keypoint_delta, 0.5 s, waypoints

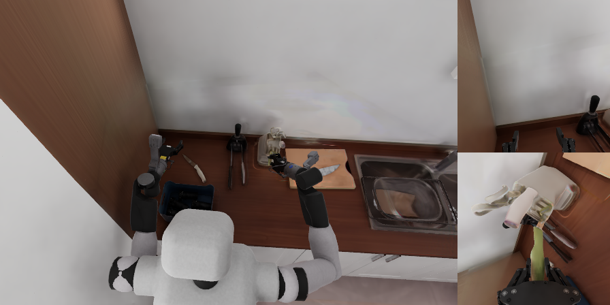R 216 1001 645, -39 62 68, 26 78 -57, 23. L -223 977 721, 19 24 95, 98 -1 -20, 70. Camera 1257, 2 83 56, 100 -3 0

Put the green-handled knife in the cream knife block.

R502506512506522483494486509
